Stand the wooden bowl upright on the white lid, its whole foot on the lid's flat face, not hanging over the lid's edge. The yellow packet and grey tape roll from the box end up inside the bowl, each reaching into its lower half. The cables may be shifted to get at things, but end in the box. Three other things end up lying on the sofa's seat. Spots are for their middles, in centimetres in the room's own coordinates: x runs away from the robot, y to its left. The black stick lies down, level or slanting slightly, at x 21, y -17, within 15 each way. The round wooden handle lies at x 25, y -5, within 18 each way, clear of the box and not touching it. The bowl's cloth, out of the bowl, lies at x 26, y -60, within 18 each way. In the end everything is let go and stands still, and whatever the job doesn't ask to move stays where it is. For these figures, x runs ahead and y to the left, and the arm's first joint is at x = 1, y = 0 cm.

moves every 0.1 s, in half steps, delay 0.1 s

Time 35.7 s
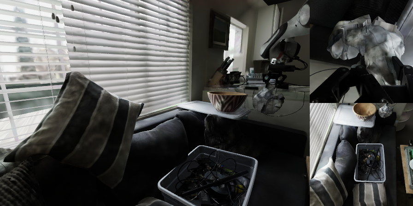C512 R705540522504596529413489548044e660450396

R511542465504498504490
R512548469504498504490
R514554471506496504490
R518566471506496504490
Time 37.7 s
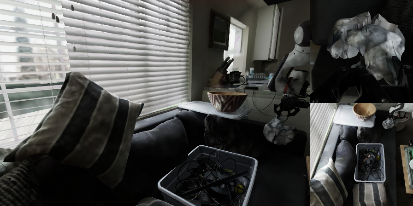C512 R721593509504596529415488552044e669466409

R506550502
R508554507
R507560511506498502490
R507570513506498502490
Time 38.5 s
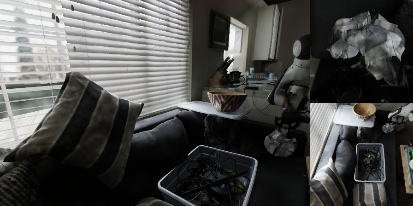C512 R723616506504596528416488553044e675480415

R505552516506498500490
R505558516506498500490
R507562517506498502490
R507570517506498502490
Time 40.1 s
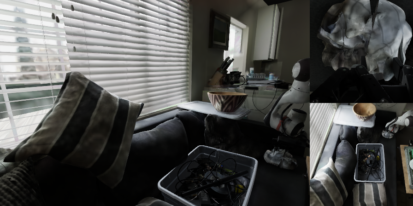C512 R719650500504595531416487553044e682504419

R481504479
R480506476
R480510474
R482508475
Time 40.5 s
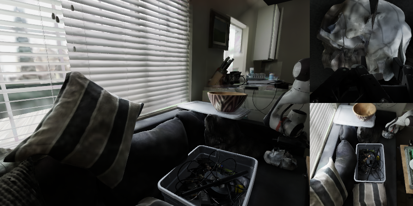C512 R718651499505595532416487553044e683505419

R484508477
R486506477
R485506479
R485506479
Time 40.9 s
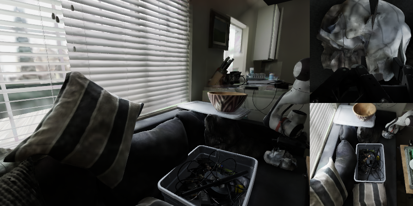C512 R717651499505595532416486553044e683504418

R485506479
R485506479
R485506479
R485506479
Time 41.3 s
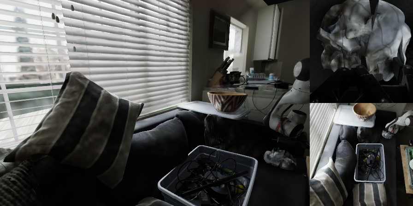C512 R717651499505595532416486553044e683504418

R487506479
R487506479496496502527
R487506479496496502527
R487506479496496502527
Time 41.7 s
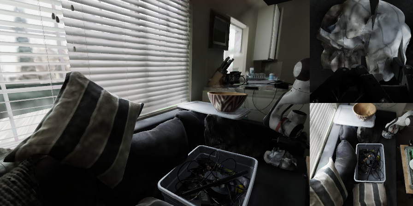C512 R717651499505595532416486553050e683505418

R487504483498496502520
R491496491500498502511
R496486500
R500482506
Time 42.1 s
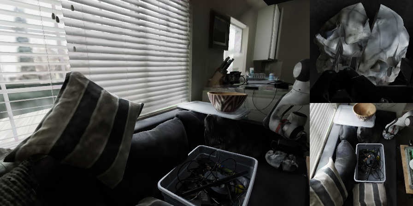C512 R715654496504595530416487552071e683505418

R502482506
R502484504
R502486502
R500492498
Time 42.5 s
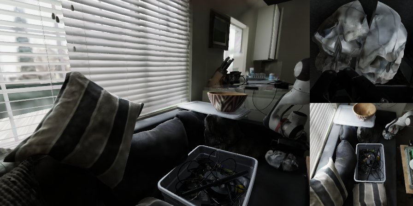C512 R716652497503595531416486552071e684504418

R498496496
R498500496
hold
hold
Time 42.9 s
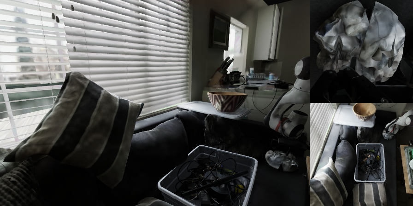C512 R716652496503595531416486552071e684503418

hold
hold
hold
hold
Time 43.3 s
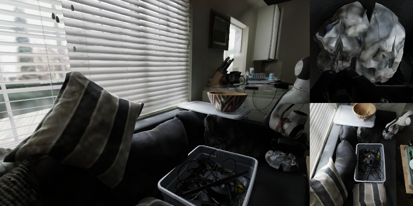C512 R715652496503595531416486552071e684503418

R492456497496502502500
R484410495494502504500
R473372486489506507500
R460348477485508511500
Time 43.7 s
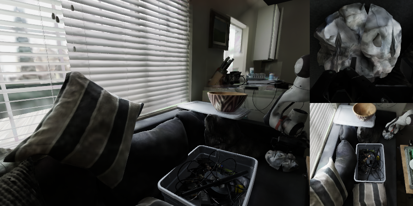C512 R715645497504595531416486552071e681496417

R437350453481510515500
R417362434477514516500
R407396421475514518492
R408424417475514516492
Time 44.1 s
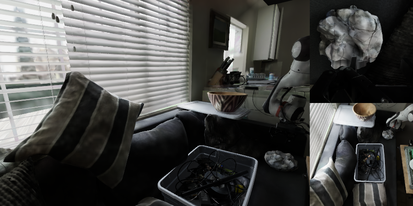C512 R706624493498597524419485557069e673478415

R413444422475514516493
R442466442481512511500
R446472446481510511495
R442474448481512511495
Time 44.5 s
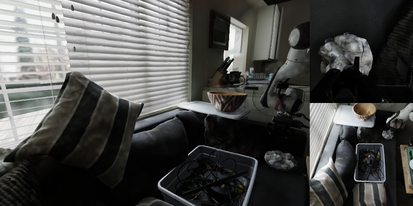C512 R693618483492599514424485563059e664467410

R430472443479512513500
R445474458483510509500
R441474458483508509500
R435476455481510509500
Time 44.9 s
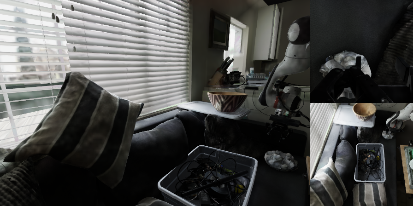C512 R685616477488599509427485566057e660463408

R427476451479510511500
R447480462483508507500
R442482464483508507493
R437486461483510509493
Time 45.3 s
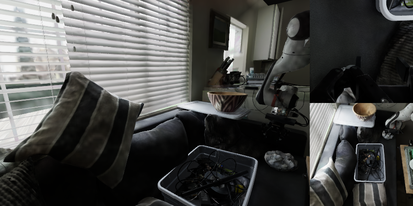C512 R673615471482598502430486571053e656459406

R427488457481510511494
R444488468485508507500
R438492471485508507500
R430496471483510509500
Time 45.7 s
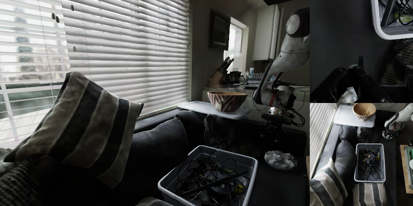C512 R665615465479598496433488573050e654458405

R416500468483512511500
R433500479487510509500
R431504481487510509500
R425506481485510509500
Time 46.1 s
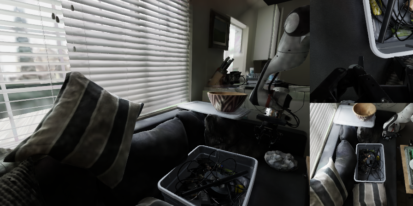C512 R655616460474596491435490576050e651457404

R415510478483512511500
R435510487487510507500
R433518489487510507500
R429526487485510507500
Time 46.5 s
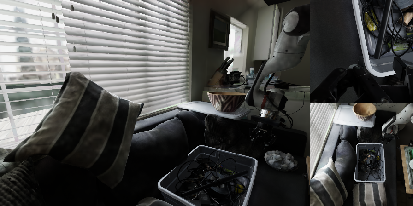C512 R644617456470594487438491578050e649458404

R417534484483510509500
R436532491488508505500
R432536495488510505500
R428540497487510507500
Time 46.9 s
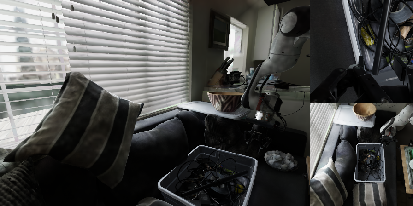C512 R633620451465592482441493580050e646460406

R418544498485512507500
R437538506488510505500
R431542507488508505500
R425544507487510507500
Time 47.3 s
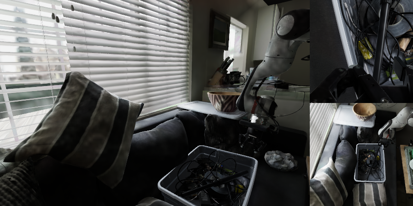C512 R623624448462590479443495582050e644463408

R417546504485510509500
R431542507487510507500
R439540508488508505500
R445536510490508505500
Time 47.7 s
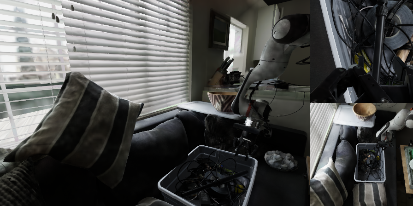C512 R614628446459588477445497583050e642466410

R449532510490508505500
R453530511490508505500
R459528513492508503500
R465526514492506503500
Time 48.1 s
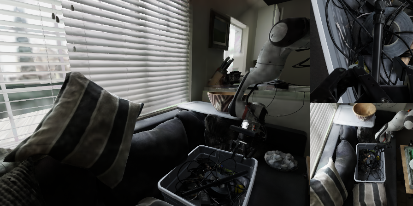C512 R609630445457587475446498584050e640469412

R467524514492506503500
R469522514492506503500
R469522514492506503500
R469522514492506503500
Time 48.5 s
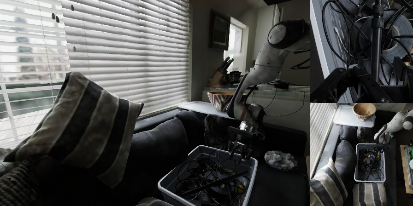C512 R606632444456586474447498585050e640470412

R475520514494506502500
R479518515494506502500
R485516515494506502500
R487514517496504500500
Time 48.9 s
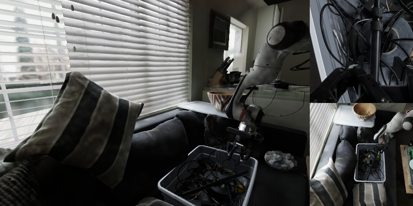C512 R604632444455585474448499585050e639471413

R487514517496504500500
R487514517496504500500
R489514513496504500500
R495512510
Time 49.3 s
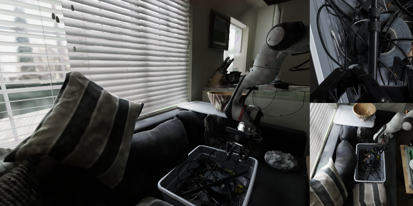C512 R602634446455585474449500586050e639473414

R502508504
R504502502
R504498500
R504496498
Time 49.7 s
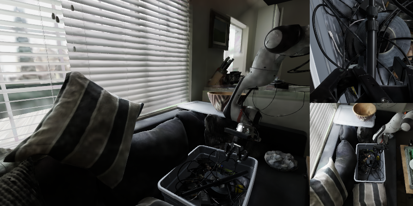C512 R603635446455585473450500586050e638474414

R502496498
R502496496
R500494496
R500494496
R502494496
R502494498
R502494498
R502494498
R502494498
R502496496
R502496496
R502496496
R502498496
hold
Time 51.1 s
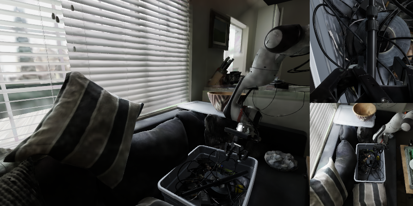C512 R603634446455585473450500586050e638474414

hold
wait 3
R500530502
R500560502500498502500
R500570502
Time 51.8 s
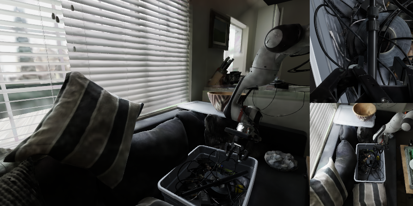C512 R603635445455585473449501586050e638475415

R500594506
R499604514
R499606518
R496586522
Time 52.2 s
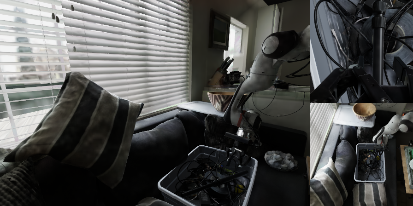C512 R603644443455584470448503585050e637481417

R496578522
R494568524506502502500
R494564522506502502500
R494560522506504502500
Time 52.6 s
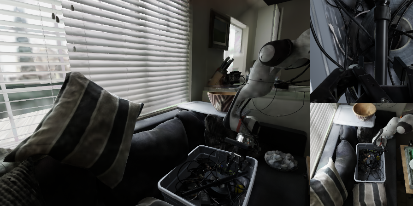C512 R603651444455584470448503585050e637488420

R495556518506504502500
R495554518506504502500
R495552518506502502500
R495550518506502502500
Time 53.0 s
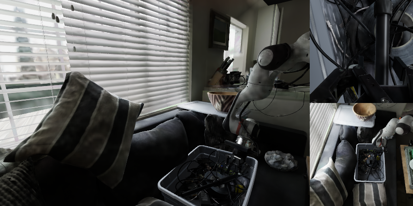C512 R604655444455584469448503585050e637492421

R495550516506502500500
R495544516506504500500
R495538514506502500500
R495532514506502500500
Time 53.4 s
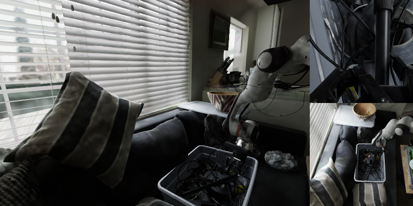C512 R604657444455584469448503585050e637494421

R495530514506502500500
R495528514506502500500
R495528514506502500500
R493526510506502502460
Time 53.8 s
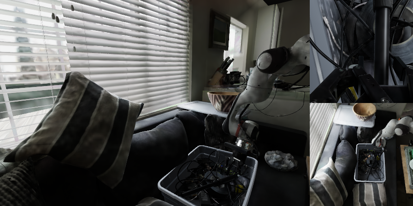C512 R604658445455584470448502585050e637495422

R494520506504504502460
R496512504502504502460
R498502504500502502463
R500496502500500502472
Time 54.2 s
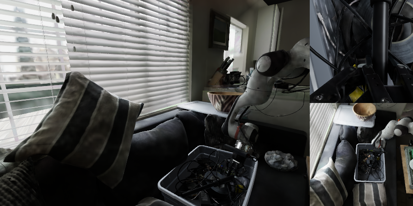C512 R603661446454585472449500586025e638498422

R500496498500500500476
R500496498500500500476
R500496498500500500476
R500496498
R500496498
R500496498
R500496498
R500496498
R500496498
R500496498
R500496498
R500496498
R500496498
R500496498
R500496498
R500496498
R500496498
R500496498
R500496498
R500496498
R500496498
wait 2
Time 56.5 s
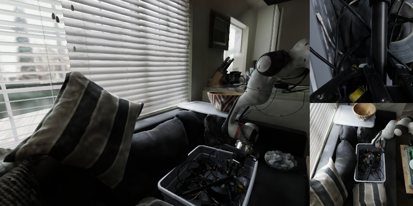C512 R603661446454585473449500586025e638498422

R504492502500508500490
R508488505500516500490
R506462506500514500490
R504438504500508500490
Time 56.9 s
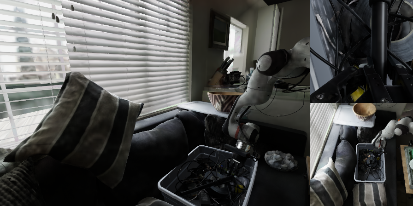C512 R604660446454585475453501588025e638495422

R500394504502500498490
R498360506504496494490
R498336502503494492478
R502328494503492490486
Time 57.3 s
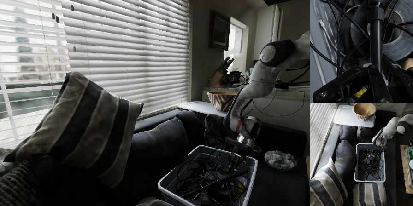C512 R603642449455586478452498588003e639481417

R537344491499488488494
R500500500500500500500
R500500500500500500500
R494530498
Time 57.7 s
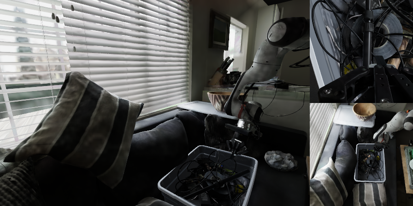C512 R604630448456587479451497587000e638469411

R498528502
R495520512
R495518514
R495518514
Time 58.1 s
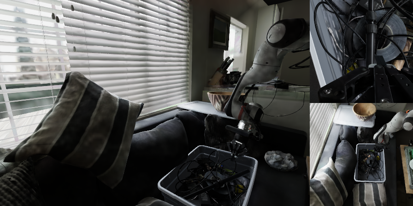C512 R604631447457587478451497587000e637470412

R495548516500500500540
R497578516498500498540
R497600516498500498540
R499616516498500498534
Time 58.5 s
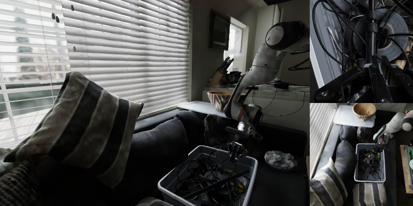C512 R605636447457587477450498587021e637474414

R497620518498500498525
R497614520498500498516
R494588522500500498506
R496576522
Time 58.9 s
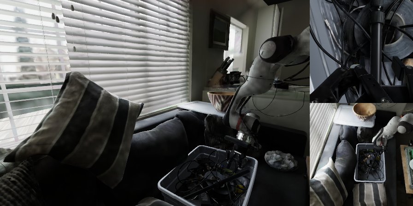C512 R605650447458587475450501587047e636485419

R496566522
R497560520
R497554516
R497548514
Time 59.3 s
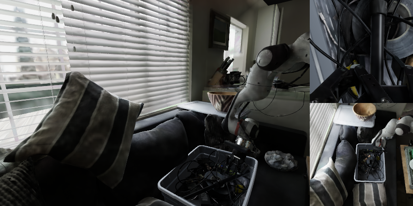C512 R605657447458587475450501587046e636493421

R495544514
R495540514
R497538514
R497536514
